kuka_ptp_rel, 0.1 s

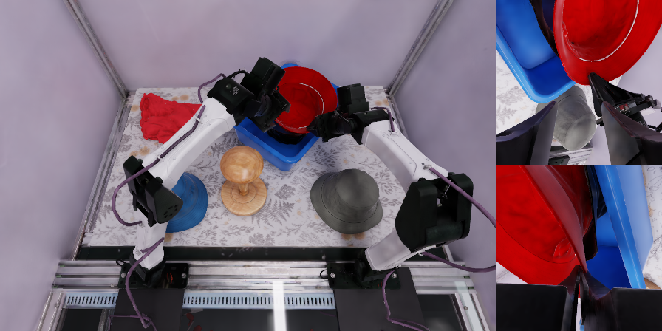R joints 11 93 74 -33 -5 84, 415 -173 184, 61 20 -77, -73 -24 -64, 1. L joints -43 117 127 -59 -10 -79, 384 -56 278, 62 -29 -73, 42 -67 61, 50. Camera -123 12 859, 51 2 -86, 0 -100 -2

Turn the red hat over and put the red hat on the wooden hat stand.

R: PTP_REL {A1 -0.06, A2 -0.94, A3 -0.89, A4 1.07, A5 -0.13, A6 0.08}
R: GRIP(0.0)
L: PTP_REL {A1 0.14, A2 0.36, A3 -0.26, A4 0.56, A5 0.18, A6 0.35}
L: GRIP(50.3)
